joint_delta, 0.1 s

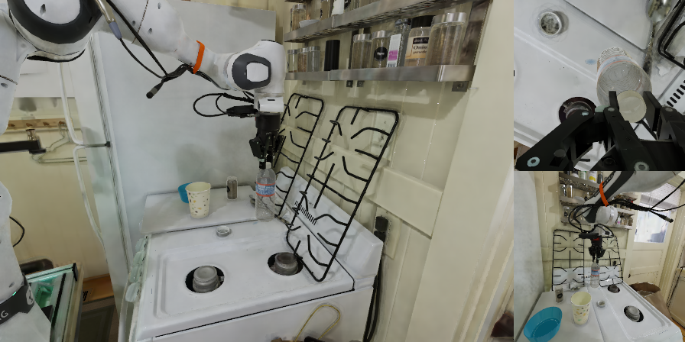R joints 34 23 -27 -92 12 112 73, 650 135 250, -1 1 -100, 94 35 0, 28. Camera 256 -550 508, 44 83 -34, 89 -46 2

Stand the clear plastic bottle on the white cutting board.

R544460521474471498466472
